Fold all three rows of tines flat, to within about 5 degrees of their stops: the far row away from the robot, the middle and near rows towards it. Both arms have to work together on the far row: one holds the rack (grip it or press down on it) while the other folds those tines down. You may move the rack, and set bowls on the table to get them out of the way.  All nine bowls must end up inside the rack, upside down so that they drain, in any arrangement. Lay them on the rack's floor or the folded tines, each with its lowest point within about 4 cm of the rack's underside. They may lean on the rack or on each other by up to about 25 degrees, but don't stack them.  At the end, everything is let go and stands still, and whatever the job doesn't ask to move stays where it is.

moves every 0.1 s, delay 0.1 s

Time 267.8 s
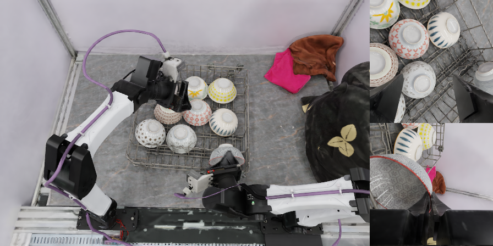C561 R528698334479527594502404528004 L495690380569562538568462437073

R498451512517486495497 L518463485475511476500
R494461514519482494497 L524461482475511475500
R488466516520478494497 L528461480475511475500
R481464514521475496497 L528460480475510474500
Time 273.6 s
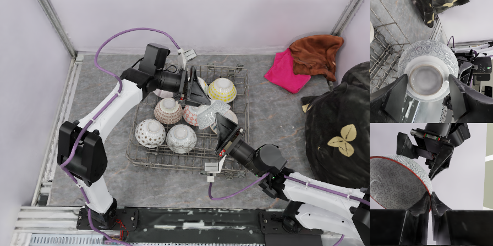C561 R517671352423483561497405470004 L513674367594534497529415457060

R501497500 L502498497500502499490
R500497499 L502499497500502500491
R500497499 L501500497500502500491
R500497499 L501500497500502500491
R500497499 L501499497
R501497500 L501499497
R500497499 L500499498
R500498500 L499498499
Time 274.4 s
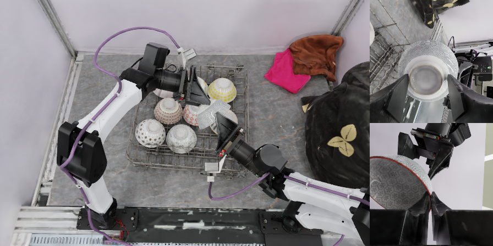C561 R517671352423483561497405469004 L513673367594534497529415455057

hold
L499499500
hold
hold
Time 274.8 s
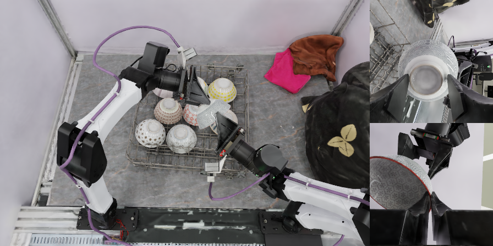C561 R517670352423482561498405468004 L513672367594534497529416455056

hold
hold
hold
L500502501
L500502501
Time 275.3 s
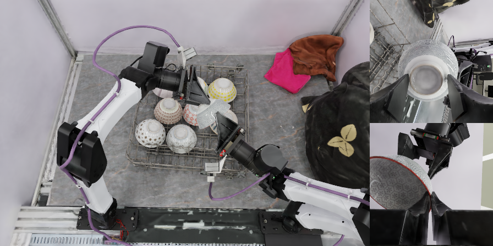C561 R517670352423481560498405468004 L513672367594534496529416454056

L500502501
L500502501
L500502501499500499460
hold
hold
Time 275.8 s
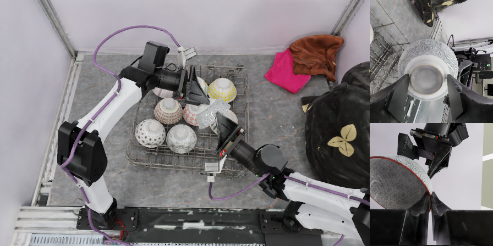C561 R517670352423481560498405468004 L513672367594533495528415454056

hold
R500501501499500500525
R500501501499500500525
R500501500499500500522 L501502501499499500460
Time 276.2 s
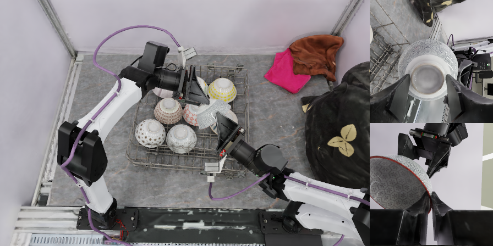C561 R517669352423480560499405467016 L513672366594533494527415454052

R498506501498500498500 L499500505499497501460
R498508501497500497500 L497497508500496500460
R499508502498500497500 L497497507500496500460
R499508502498500497500 L498497506501497500490
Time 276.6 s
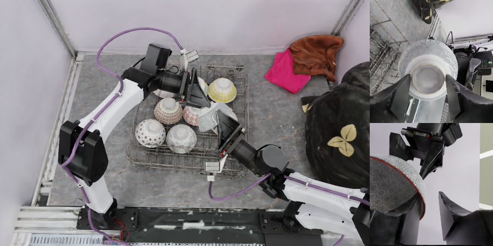C561 R517668352423478560501406467028 L514673365594533492526415454052

R499508500498500497500 L498498505500497501490
R500507499498500497500 L498498504
R509507492 L494498507
R520506485 L491497509
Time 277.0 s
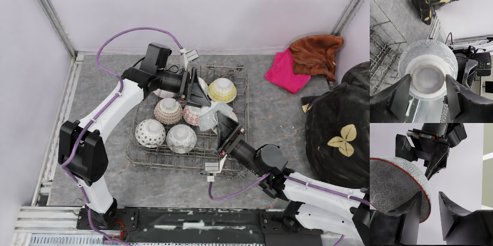C561 R517670352423481561498405469028 L514673366594533493526415455052

R529508484497502503500 L479497514502496504490
R533520486493503505500 L468497517503494506490
R526522500490505509500 L457502521505490512490
R520525512486507512500 L451506519506488516490
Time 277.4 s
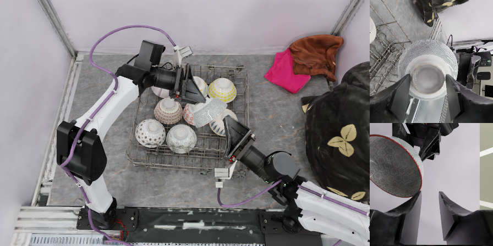C561 R524667347424477561504405469029 L508672370594535498530415457052

R513526517485507511500 L460506510506491516490
R513526519484507512500 L460504505507491517490
R516519517485508515500 L458500504508490517490
R518512514488508516500 L460495503508491515490
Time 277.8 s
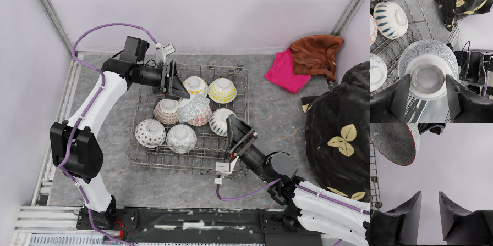C561 R527673351430480569511402482029 L495678376587548509548421460052

R517512515488508517500 L456491504510490516490
R517513517487508517500 L455491505510490517490
R516512516488507516500 L460491504510491516490
R516510516488508517500 L457493505510490517490
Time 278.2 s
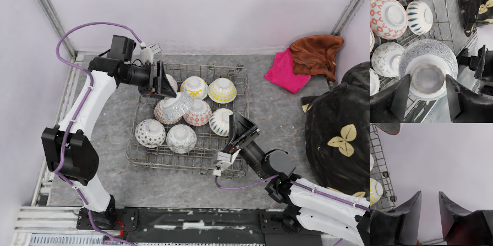C561 R530677356439480576523403493029 L483680379578559521563431464052

R515507516488508519500 L455493506510490518490
R514504515490507517500 L458493505509491517490
R514501516490508518500 L455493506509490518490
R514499517490508520500 L454494507509489519490
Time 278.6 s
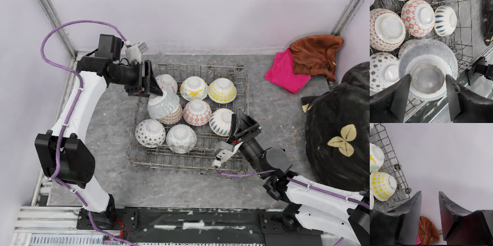C561 R534681360447484583535406504029 L471682383565569532576443469052

R512499516491507518500 L458492506509490517490
R513503517489508518500 L455491507510490518490
R513504518489508518500 L452492507510489519490
R512505516489507516500 L456494506509490518490
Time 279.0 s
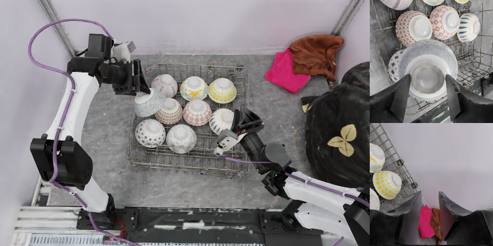C561 R537682365456484588550414509029 L459683386551575542586455476052

R512509517488507516500 L453496507508489519490
R512512517486507516500 L451498507508489520490
R510512516487507515500 L455500507507490519490
R511513517486507516500 L453504508508489520490
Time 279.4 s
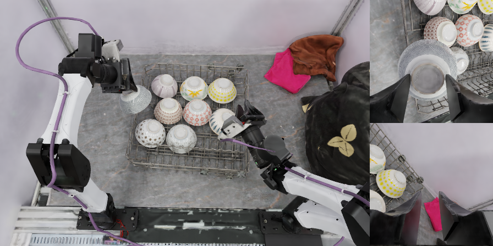C561 R540682370465487593564424514029 L447684389534579551594469485052

R512515518485507517500 L453506510508489521490
R511514516487506514500 L459504509508491518490
R510513515487506514500 L465512509508492516490
R508514513487506513500 L472520508509494515490
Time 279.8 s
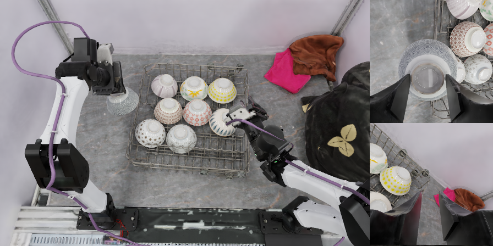C561 R543684375473494596575436517029 L436689391518582555598482495052

R509514515487506514500 L476529507508494514490
R507512511490505510500 L481517508508496512490
R508513511490505510500 L482514512510496511490
R507513510489505511500 L483515514511497511490
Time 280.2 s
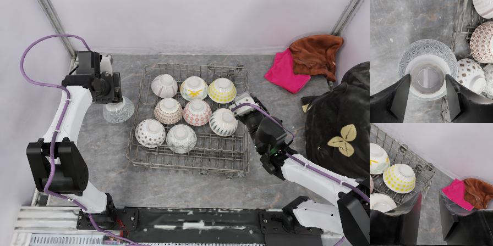C561 R545686379479501598583448519029 L431701390508583555600490500052

R509511514488506512500 L483526512510496511490
R507510511490505510500 L485520510508497510490
R508513514488505513500 L486516512509498509490
R510517516485506516500 L488513514509499508490
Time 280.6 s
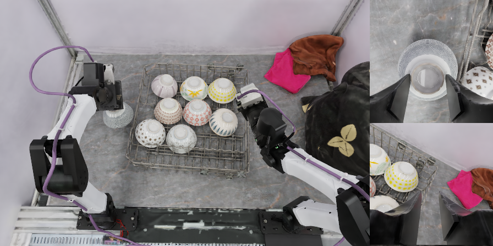C561 R547688382484508598589459518029 L429711390503582557600495503052

R512518521483508519500 L490509512508499507490
R511518522481508521500 L491504509505499507490
R508521520480506522500 L491497509505500506490
R508523519479506523500 L492496509504500506490
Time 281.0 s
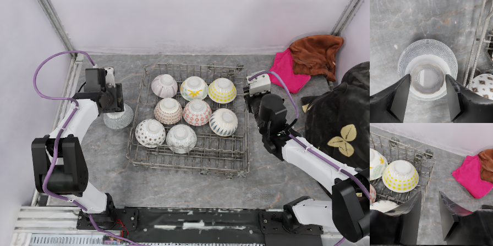C561 R552690389493519598597477511029 L428715391501580561600496504052

R508525517479506523500 L492497507503500506490
R506526516479506523500 L493498505502500506490
R501530510480506522500 L494499504501500505490
R498531505481505521500 L496499502501500503490
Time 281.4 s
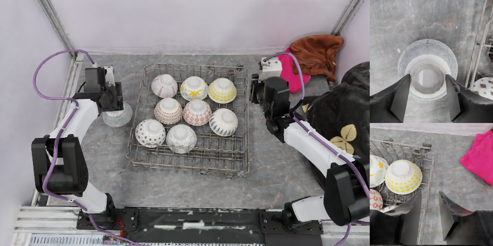C561 R556693397497534594600500503029 L427714393499578563600498504052

R495529500484503518500 L498500501
R495525498487503515500
R495520498490502512500
R495516499492502510500
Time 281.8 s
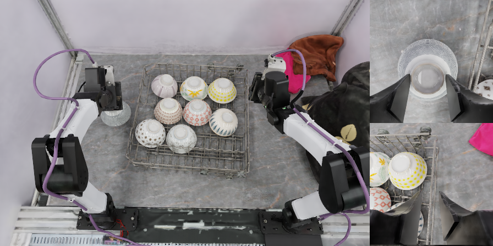C561 R556701397496546588599516496029 L426714393497577563600501504052

R496514500493501509500
R497513501493501509500
R498511501495501507500
R498509501495500506500
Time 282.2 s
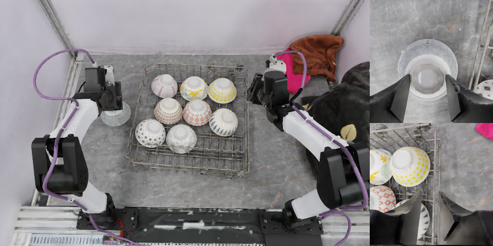C561 R556704397495552585597524492029 L426714393497577563600501504052

R497509500496500505500
R498506500497499504500
R498505500498499503500
R499504500
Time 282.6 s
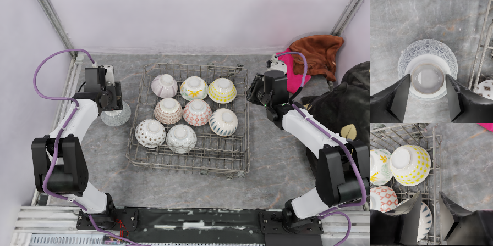C561 R555706398494554584596527489029 L426714393497577563600501504052

R499503500
R499503500
R499503500
R499503500
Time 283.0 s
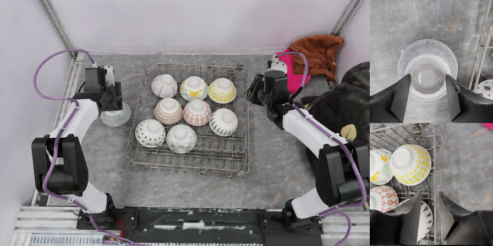C561 R555706397494554584595528489029 L426714393497577563600501504052

R499502500
hold
hold
hold
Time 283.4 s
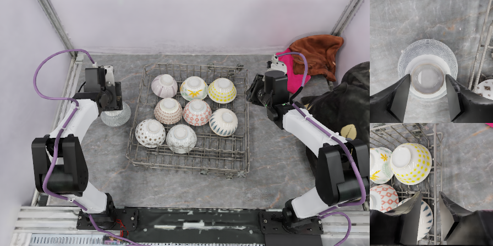C561 R555706397492555583595529490029 L426714393497577563600501504052

hold
R502505508498500499500 L499508496500500499490
R504509515496500498500 L497518492501500497490
R504511515496500498500 L497527492
R502511509496499498500 L498528497502500497490
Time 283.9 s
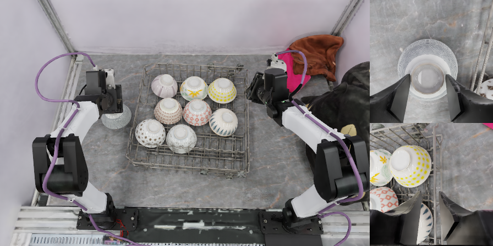C561 R556707401493556582595529489029 L426719391497579561600500504052

R498515504496498498500 L500520506504501498490
R495518507495498498500 L502516512506501499490
R494521510495498498500 L502512511505501499490
R494523509494498497500 L501509507503501499490
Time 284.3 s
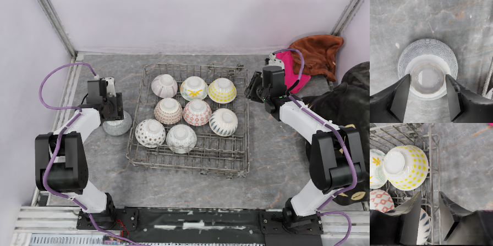C561 R556712403493560580595528487029 L425726390498578563600499504052

R495516504496498498472 L501508503
R496507501498498498472 L501507501
R497500500500498499482 L501507499498501499522
R498500499 L501506498498501499523
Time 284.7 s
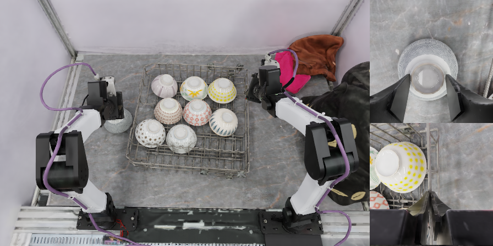C561 R555717405492564577596527487006 L425726391498576565600499504052

R498500499 L501493498498501499522
R498500499 L501480497
R498500499 L509468493496501499500
L516455492495502499500
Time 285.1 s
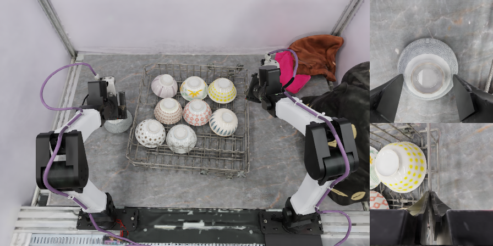C561 R555717405492563577596526488006 L425726391498577564600499504073

L520453491496502499500
L528459484493502499500
L533470477489501499500
L537475472487501499500
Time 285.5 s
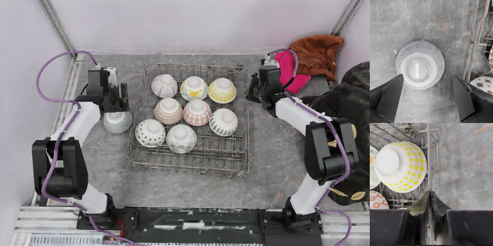C561 R555717405492563577596526488006 L431713391501577564600498501073

L529479475488500499500
L527478475489499499500
L527475474489499500500
L533472474488500500500
